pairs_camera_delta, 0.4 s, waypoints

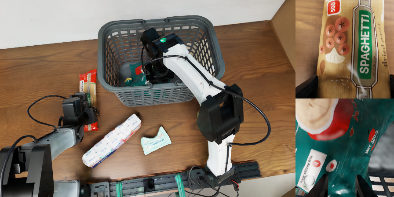R 36 -73 772, -6 29 95, 99 -11 10, 30. L -274 54 855, -8 -27 96, 99 -13 4, 75. Camera 830, 0 -40 -92

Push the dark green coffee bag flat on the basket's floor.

R: position x=+0 y=+7 z=+14 rotation rx=-1.4 ry=+0.8 rz=-0.4 grip=-1 | L: position x=+0 y=+0 z=+0 grip=-40
